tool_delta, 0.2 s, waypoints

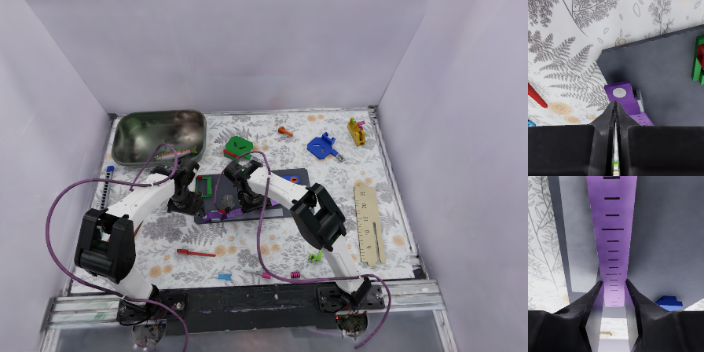R 12 939 404, 7 100 4, -28 -2 96, 24. L -209 911 352, 1 100 -1, 20 1 98, 0. Camera 966, 1 88 48, 100 -1 0

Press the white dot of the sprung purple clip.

R493497499502497501476 L500502501500500500500
